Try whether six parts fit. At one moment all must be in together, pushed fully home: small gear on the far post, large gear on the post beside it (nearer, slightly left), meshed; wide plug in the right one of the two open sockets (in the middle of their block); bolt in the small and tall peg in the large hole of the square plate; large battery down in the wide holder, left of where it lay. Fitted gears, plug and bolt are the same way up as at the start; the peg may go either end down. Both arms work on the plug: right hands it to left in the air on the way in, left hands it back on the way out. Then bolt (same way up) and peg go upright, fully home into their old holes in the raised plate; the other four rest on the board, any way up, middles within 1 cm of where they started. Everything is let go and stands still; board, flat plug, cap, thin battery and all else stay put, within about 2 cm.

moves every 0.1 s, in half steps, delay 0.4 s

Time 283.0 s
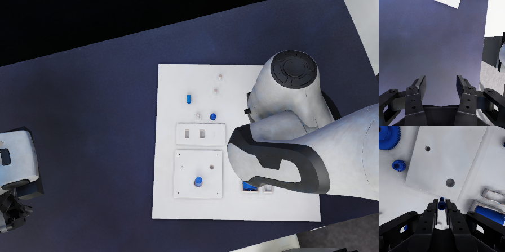C573 R541730317499600500530501405011e570581247 L433674272502600497530497405044e460587159

R520554510495494496490
R507554504496494499490
R503540505
R504524507
R506514508
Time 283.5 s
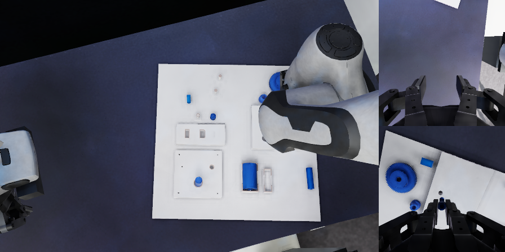C573 R557729327500600501530501405011e573582250 L433674272502600497530497405044e460587159

R508508508
R509506506
R509506505
R509508505
R508508502
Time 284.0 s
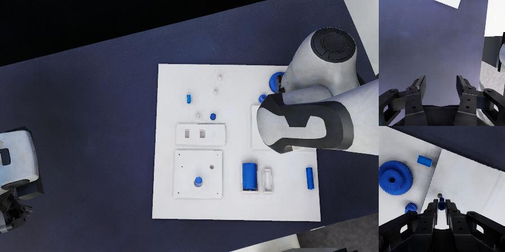C573 R556734327499600500531500405011e573584257 L433674272502600497530497405044e460587159

R504506501
hold
hold
R496498501
R496498499
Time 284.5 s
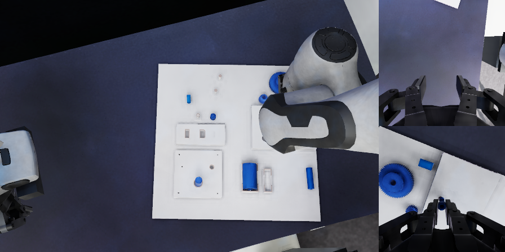C573 R558735328500600500532500405011e573584257 L433674272502600497530497405044e460587159

hold
hold
hold
hold
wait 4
R498502499
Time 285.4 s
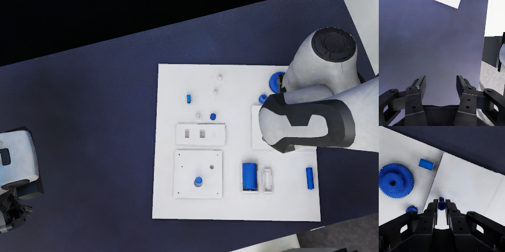C573 R558735328500600500532500405011e574584258 L433674272502600497530497405044e460587159

R496504501
R498506501
R498508501
R498508501
R498508501
R498508501
R498506501
R498506501
R499504502
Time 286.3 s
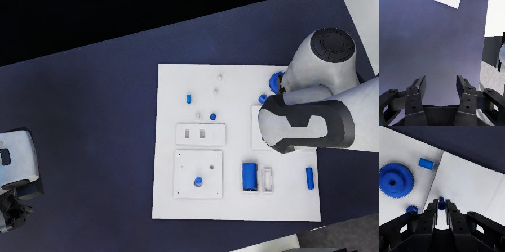C573 R557735328500600500532500405011e573584258 L433674272502600497530497405044e460587159

hold
hold
hold
hold
R499502504
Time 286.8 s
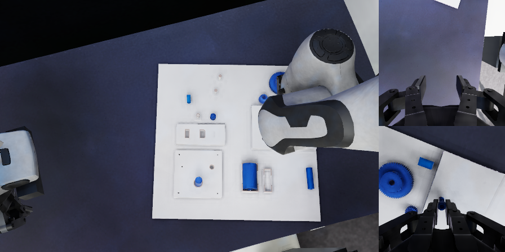C573 R557736328500600500532500405011e573585259 L433674272502600497530497405044e460587159

R499504504
R499502504
R499502504
R498500506
R498498506
R498498508
R497496510
R496500505
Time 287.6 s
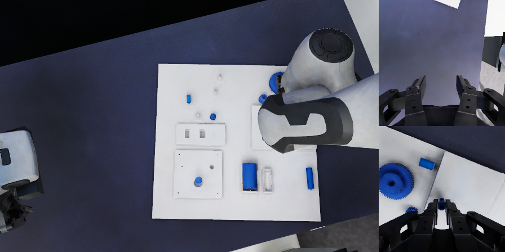C573 R557737328500600499532499405011e574585260 L433674272502600497530497405044e460587159

R498504501
R498506501
R498508499
R498508499
R498508499
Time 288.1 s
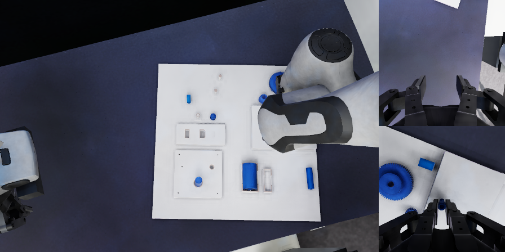C573 R557738328500600499532499405011e574586261 L433674272502600497530497405044e460587159

R498506499
R498510499
R498510499
R498510499
R498510499
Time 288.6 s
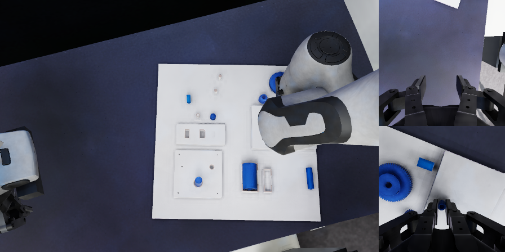C573 R557739328500600499532499405011e574586263 L433674272502600497530497405044e460587159

R498510499
R498510499
R498510499
R498510499
R498510499
R498504499502502501530
R501498498502502501530
R501498498502500501530
R501498498500500500520
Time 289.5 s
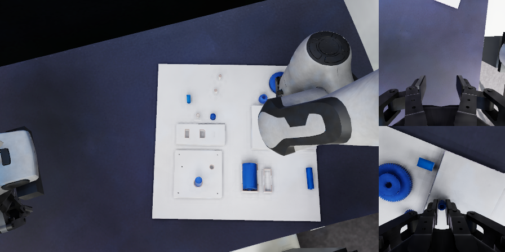C573 R557739328500600499532499405011e573586263 L433674272502600497530497405044e460587159

R501496496500500500509
R501494498
R502482499
R502472499
R494452492
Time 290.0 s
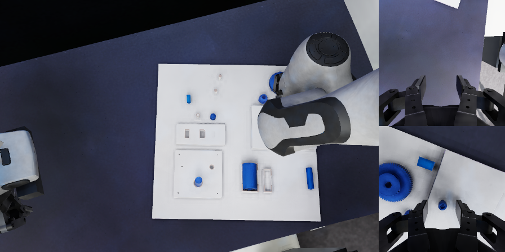C573 R557740328500600500532500405041e573586263 L433674272502600497530497405044e460587159

R486432484
R451428451500510500500
R418430422500518500500
R390440393500524500500
R381448372500526500500
R386454370500526500500
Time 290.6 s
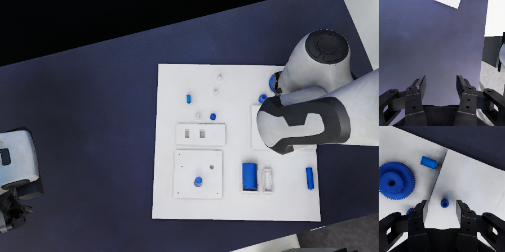C573 R556738329500600500532500405042e573586261 L433674272502600497530497405044e460587159

R396456372501526498500
R402458380501528498500
R404460382501528498500
R410462390501528498500
R416466396501526498500
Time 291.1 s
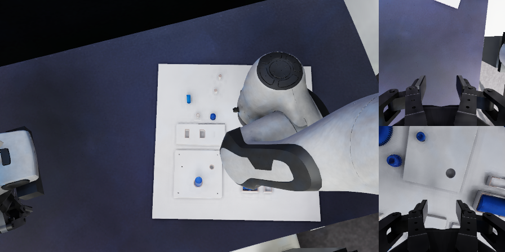C573 R532732313499600500518500402042e568582249 L433674272502600497530497405044e460587159

R441486420501520498500
R464506442501516498500
R490526468501512498500
R505542489501508498500
R514548495
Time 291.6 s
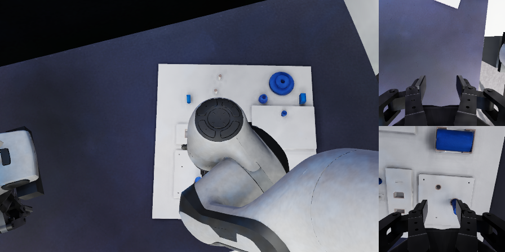C573 R507728291499600500502500400042e564581239 L433674272502600497530497405044e460587159

R517550498
R517536498
R515520500
R514508504
R513500506
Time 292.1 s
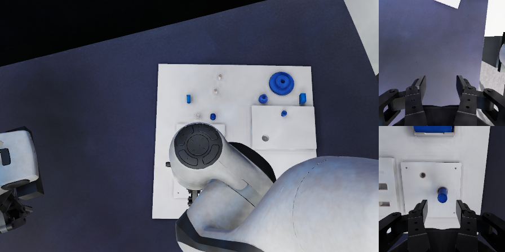C573 R504733288500600501498501400042e562582242 L433674272502600497530497405044e460587159

R512496508
R512496508
R512496508
R509496505
R508496502
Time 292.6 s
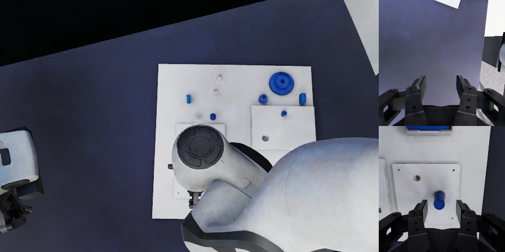C573 R505736287500600500497500400042e560583247 L433674272502600497530497405044e460587159

R504496499
R505496497
R503496497
R505496497
R506498500
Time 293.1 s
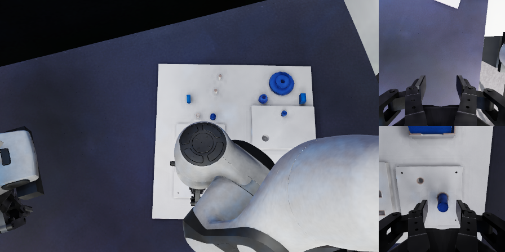C573 R506736288500600500496500400042e561583247 L433674272502600497530497405044e460587159

R506498500
R506496500
R506496500
R504496501
hold
hold
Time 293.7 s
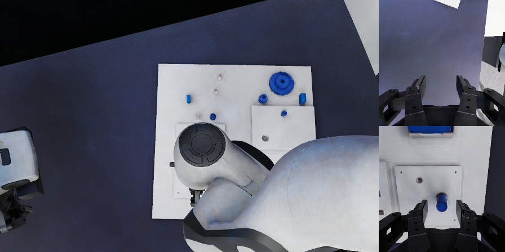C573 R505736288500600500497500400042e561583247 L433674272502600497530497405044e460587159

hold
hold
hold
hold
hold
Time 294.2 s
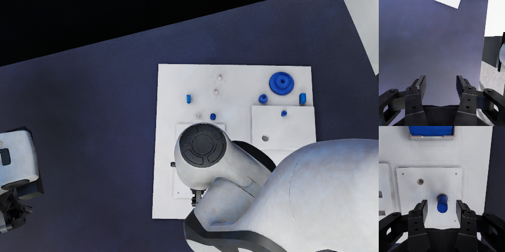C573 R506735288500600500497500400042e561583246 L433674272502600497530497405044e460587159

R498500499
R498500499500500500460
R498500499500500500460
R498500499500500500460
R498500499500500500474
R498500499500500500485
R500500500500500500485
R500500500500500500485
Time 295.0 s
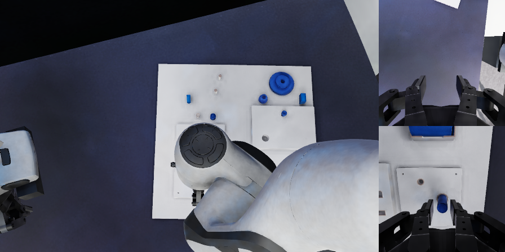C573 R506735288500600500497500400020e561583246 L433674272502600497530497405044e460587159

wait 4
R501490496
R504480495
R504464495
R503452497
R521438508
R538426521
R573442545
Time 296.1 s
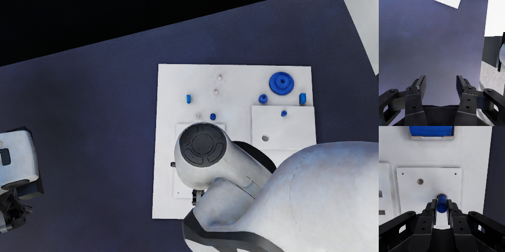C573 R506734288500600500497500400015e561582244 L433674272502600497530497405044e460587159

R603460563
R623482573
R630496577
R630504577
R623504579
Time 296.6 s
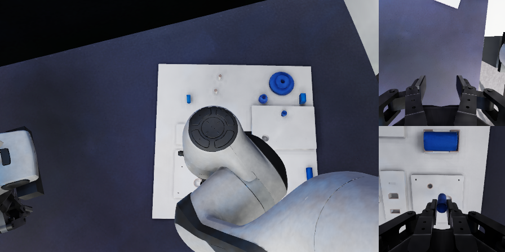C573 R512725292501600500498500400015e565580232 L433674272502600497530497405044e460587159

R611508574
R596516566
R560534545
R529552531
R505558518
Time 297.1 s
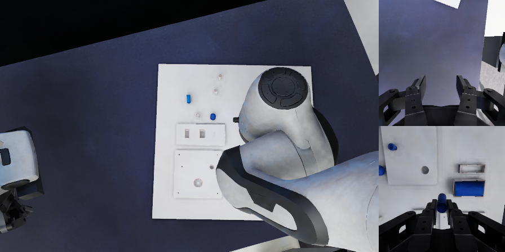C573 R536723307500600500497500400015e570580231 L433674272502600497530497405044e460587159

R495560511
R495548509
R495534511
R496524514
R496518515
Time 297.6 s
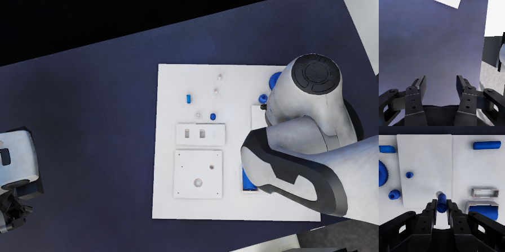C573 R547725312501600501498501400015e571580236 L433674272502600497530497405044e460587159

R497516518
R498516516
R496516514
R497516510
R498512506
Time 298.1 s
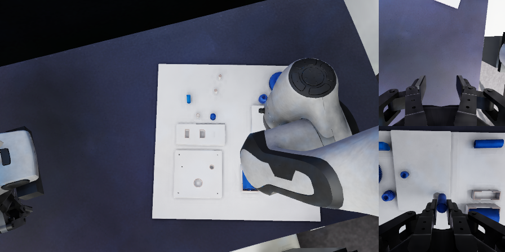C573 R547729312501600501499501400015e571580240 L433674272502600497530497405044e460587159

R499506502
hold
R501496498
R501494498
R501494498
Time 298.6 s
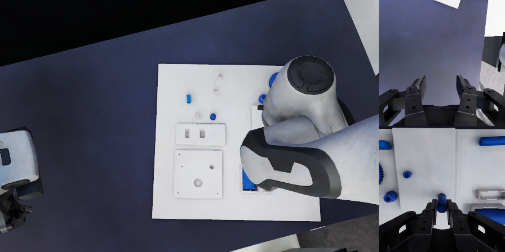C573 R546731314500600500497500400015e571581244 L433674272502600497530497405044e460587159

R501494498
R501494498
R501494498
R501494498
R501494498
R501494498
R501494498
R501494498
R501496496
R502496494
R502498494
R502500492
R500502494
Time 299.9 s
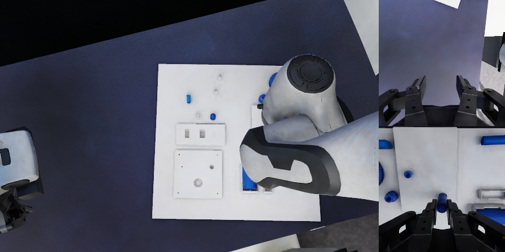C573 R546731315500600501497501400015e571581245 L433674272502600497530497405044e460587159

R500502494
hold
hold
hold
hold
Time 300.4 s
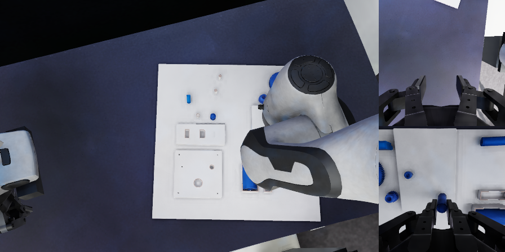C573 R547731314500600501497501400015e571581244 L433674272502600497530497405044e460587159

R499502504
R498506508
R498506508
R498508508
R498508508
R498508508
R498508508
R498508508
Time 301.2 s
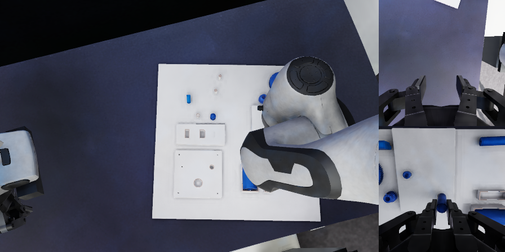C573 R546731314501600501497501400015e571581244 L433674272502600497530497405044e460587159

R498508508
R498508508
R498508508
R498508506
R498510506
R499508504
R499506504
R501504502
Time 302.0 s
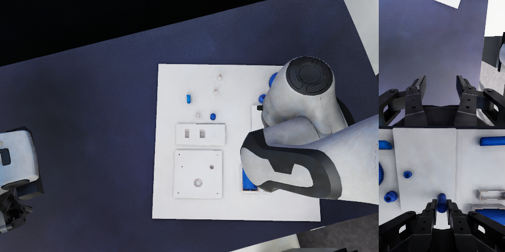C573 R546731314501600501497501400015e571581245 L433674272502600497530497405044e460587159

hold
hold
hold
R502496499
R505492497
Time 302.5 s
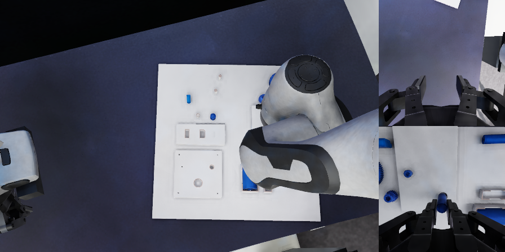C573 R546732315500600500497500400015e570581246 L433674272502600497530497405044e460587159

R503492497
R503492497
R503494497
R503496497
R503498497
R503500497
R503500497
R503500497
hold
R503500497
R503500497
R503500497
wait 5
R501486496
R501472496
R501472496
R501472496
R501478496
R500482494
R499488496
R497496495
R497496495
R497496495
R497494497
